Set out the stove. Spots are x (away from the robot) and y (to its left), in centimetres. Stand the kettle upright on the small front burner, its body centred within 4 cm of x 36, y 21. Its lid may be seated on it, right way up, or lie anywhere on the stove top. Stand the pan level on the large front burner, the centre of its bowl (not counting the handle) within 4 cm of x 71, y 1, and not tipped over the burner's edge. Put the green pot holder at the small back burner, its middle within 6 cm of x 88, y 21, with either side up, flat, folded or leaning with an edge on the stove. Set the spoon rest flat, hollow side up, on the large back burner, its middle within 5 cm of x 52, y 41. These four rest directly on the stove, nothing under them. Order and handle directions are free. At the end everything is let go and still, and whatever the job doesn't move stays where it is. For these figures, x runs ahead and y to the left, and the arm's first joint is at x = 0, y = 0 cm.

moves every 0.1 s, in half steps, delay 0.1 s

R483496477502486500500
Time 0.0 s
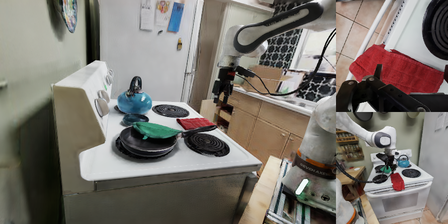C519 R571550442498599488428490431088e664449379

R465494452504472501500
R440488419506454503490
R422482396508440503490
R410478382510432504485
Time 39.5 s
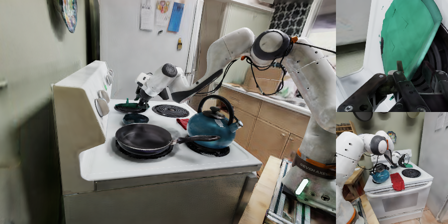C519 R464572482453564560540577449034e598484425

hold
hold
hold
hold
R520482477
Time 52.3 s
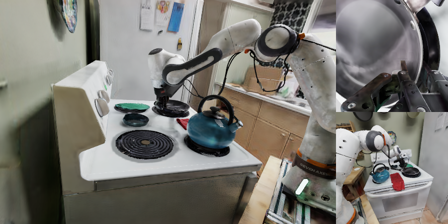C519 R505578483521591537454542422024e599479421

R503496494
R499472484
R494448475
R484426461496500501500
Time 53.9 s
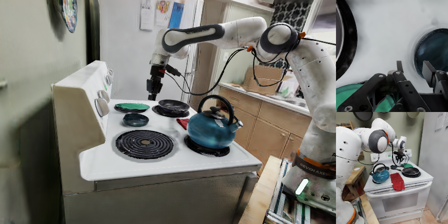C519 R486561457490597477460475412035e603480428

R462528482491502505500
R472512495493504505500
R479504503495504505500
R481504503495504503500
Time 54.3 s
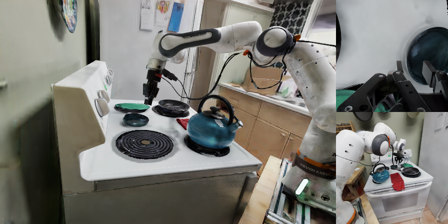C519 R483564454489596476461473412035e601482429

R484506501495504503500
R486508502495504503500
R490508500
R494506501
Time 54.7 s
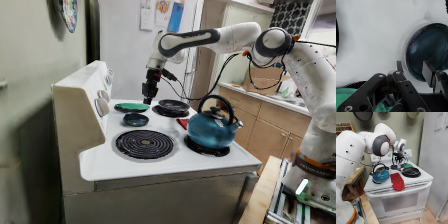C519 R481564454487596474460471413035e601483429

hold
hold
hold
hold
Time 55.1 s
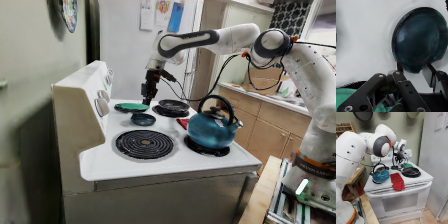C519 R481564454487595473460470413035e600484429

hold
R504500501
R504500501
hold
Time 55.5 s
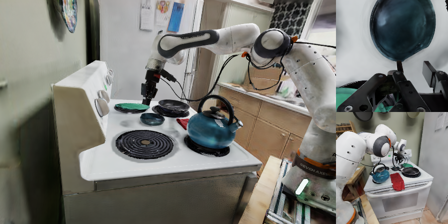C519 R481565454487595473460470413035e600484429

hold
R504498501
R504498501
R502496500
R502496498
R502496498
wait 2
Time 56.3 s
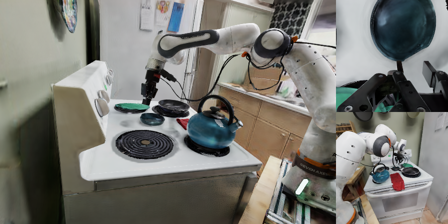C519 R481564454487596474460471413035e600484429

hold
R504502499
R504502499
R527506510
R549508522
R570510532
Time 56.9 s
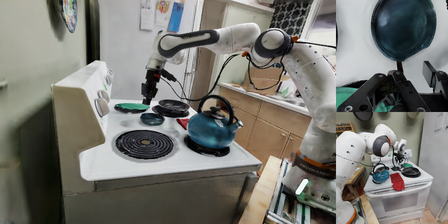C519 R482565455487596474459471414035e602483429

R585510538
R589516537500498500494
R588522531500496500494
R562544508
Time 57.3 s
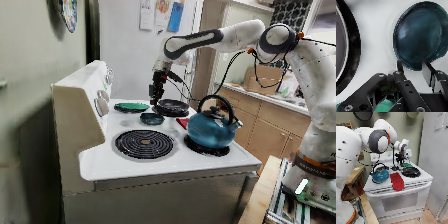C519 R493567462488596473458471414029e607478430

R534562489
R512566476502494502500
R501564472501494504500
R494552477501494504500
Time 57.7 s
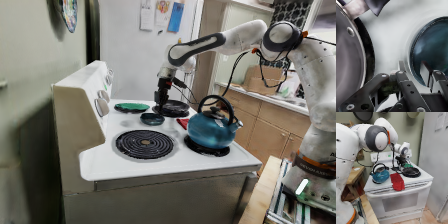C519 R498576461488596474457471414029e609476431

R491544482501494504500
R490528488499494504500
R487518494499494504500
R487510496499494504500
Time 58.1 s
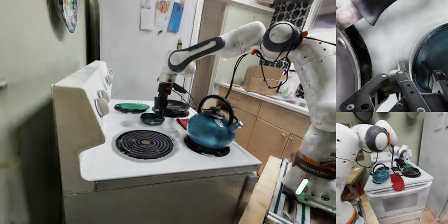C519 R498580460488596474457471414029e609476430

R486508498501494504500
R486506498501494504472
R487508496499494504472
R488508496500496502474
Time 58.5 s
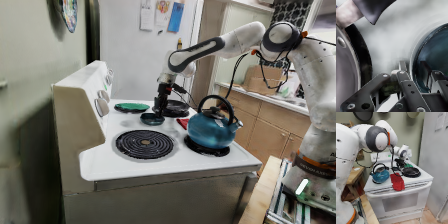C519 R498580460488596474459471414016e609477430

R490506496500498502484
R492504499500498502492
R492504499500500500492
R494504499500500500492
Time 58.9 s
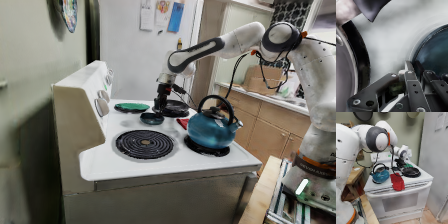C519 R497581459488596474460471413008e609477431

R494504499
R494504501
R496504501
R498504502
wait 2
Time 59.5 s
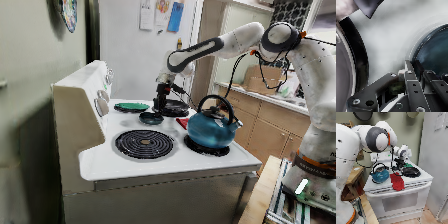C519 R496581459487596474460471413008e608477431

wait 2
R502504500
R502504500
R502504500
R502504500
R501474492500492498492
R501444484500484498492
R498424453498472498492
R496406428498464498492
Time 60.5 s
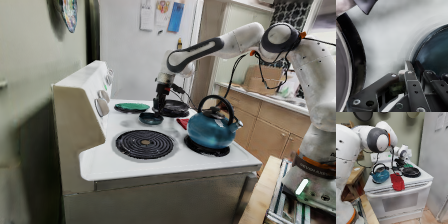C519 R495579457489596473465471411008e608477430

R492416387500458498492
R493432357502454498492
R496448337502452498492
R499460330503452496492
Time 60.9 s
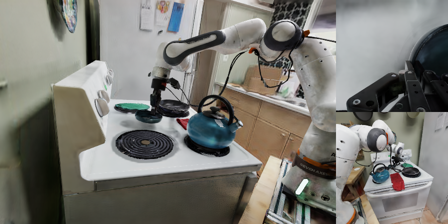C519 R491572441493595470482469407008e606476427

R508466339505454497492
R512468352505456497492
R518488389505466497492
R521508422505476497492
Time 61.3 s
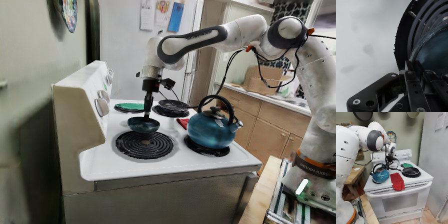C519 R486571412500595469505469405008e602476420

R525524461505486497492
R521532485502492498492
R516530501
R511524506
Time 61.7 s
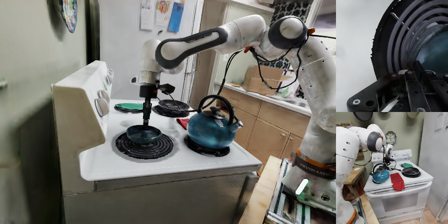C519 R488577406504595469510469405008e600477418

R511508508
R511496510
R513496510
R513496510
R513496510
R513496510
R513496510
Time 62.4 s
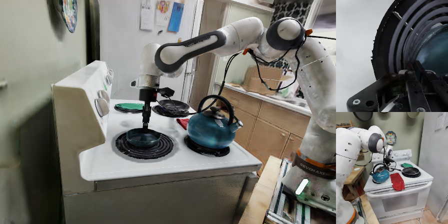C519 R488578406503595469511469406008e599478419

R515496509
R515496509
R515496507
R513496506
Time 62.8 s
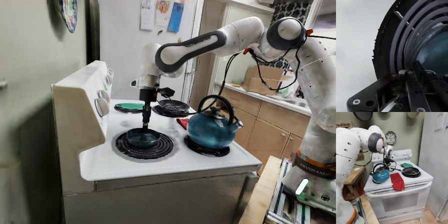C519 R488578406503595470511470405008e600477419

R512496504
R508496501
R505496497
R501496496
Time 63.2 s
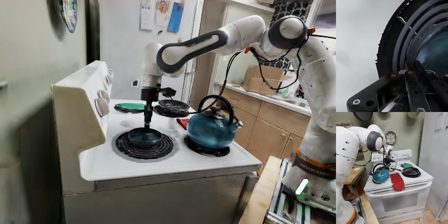C519 R489578407503596471511471405008e600476418

R499496494
R497496495
R497496495
R497496495500500500514
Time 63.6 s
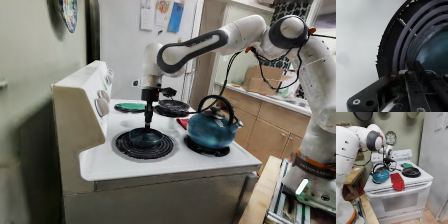C519 R490578407504596471511471405008e601476418

R497496495500500500514
R497496495500500500514
R496496497500500500505
R496496499
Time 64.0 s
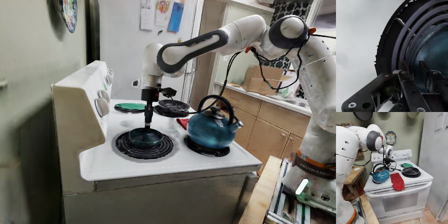C519 R490578407504596471511471405022e601476418

R498498500
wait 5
R496470510
R497442518
R500412526500500500505
R507390532498500498505
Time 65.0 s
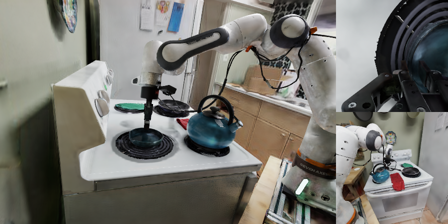C519 R488573408502596472511471405023e602474417

R518372537498500498529
R528362541498498498525
R536360542498498498540
R538362541498498498536
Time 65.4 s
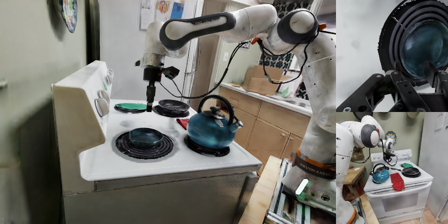C519 R490553413502596472511472405049e606470415

R535384534496498497540
R530406527496498497530
R521446518496498497520
R512478512496498497511
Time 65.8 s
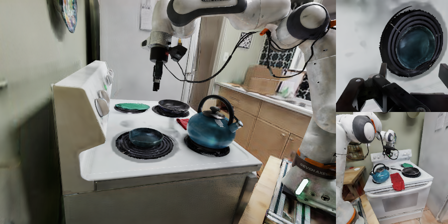C519 R494536417502596473511473404086e610466413

R509498508
R507506507
R507506507
R505506507
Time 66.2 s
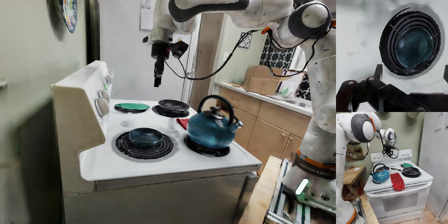C519 R495535417502596473511473404088e611465413

R503506507
R499506504
R498504502
R496500497
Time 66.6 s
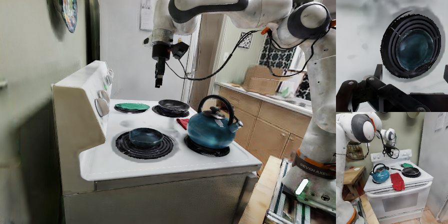C519 R496536418503596472511472405088e611466413

R494498497
R496496497
hold
hold
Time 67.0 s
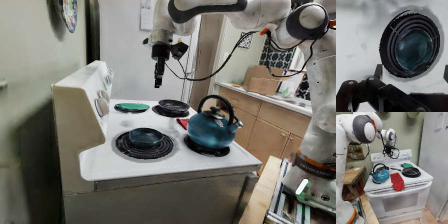C519 R495535418503596471511471405088e610466414

hold
hold
hold
hold
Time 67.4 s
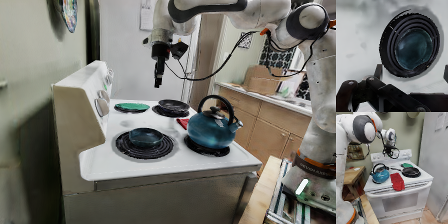C519 R495535418503596471511470405088e610466414

hold
hold
hold
hold
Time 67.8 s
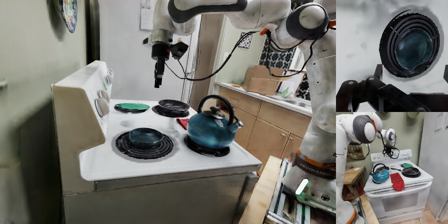C519 R495535418503596471511470405088e610466414

hold
hold
hold
hold
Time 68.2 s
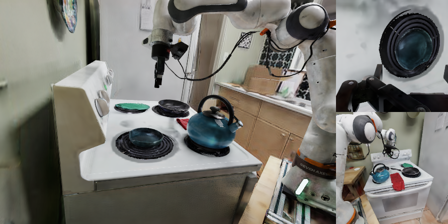C519 R495535418503596471511470405088e610466414

done
